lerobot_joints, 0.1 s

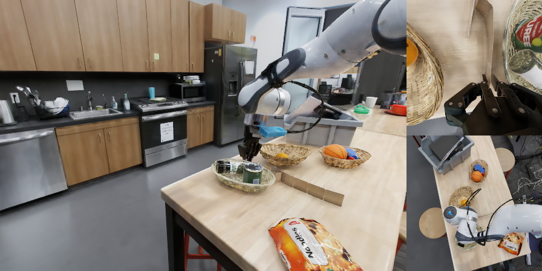R joints -9 25 5 -103 9 127 -21, 641 -18 32, -3 15 -99, -19 97 16, 18. Camera 66 493 403, 84 -44 -32, -46 -89 1
{"j1.pos": -9.0, "j2.pos": 25.5, "j3.pos": 5.1, "j4.pos": -102.7, "j5.pos": 9.0, "j6.pos": 127.0, "j7.pos": -21.3, "grip.pos": 21}

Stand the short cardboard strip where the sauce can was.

{"j1.pos": -8.9, "j2.pos": 25.5, "j3.pos": 5.0, "j4.pos": -102.7, "j5.pos": 9.0, "j6.pos": 127.0, "j7.pos": -21.3, "grip.pos": 0}
